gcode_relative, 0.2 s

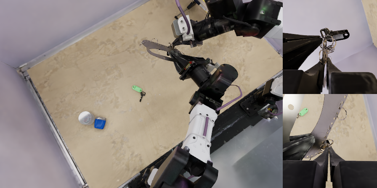R 363 -28 255, 42 66 -62, 91 -30 30, 2. L 332 -2 251, 98 -5 -19, -14 54 -83, 5. Camera 159 252 809, 20 -14 -97, -55 -83 0

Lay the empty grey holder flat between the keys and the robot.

T1 G91 G1 X-0.6 Y4.6 Z2.4 A5.9 B-1.2 C1.5 S0.0
T2 G91 G1 X-0.7 Y4.1 Z4.5 A3.0 B-0.1 C-1.6 S0.0
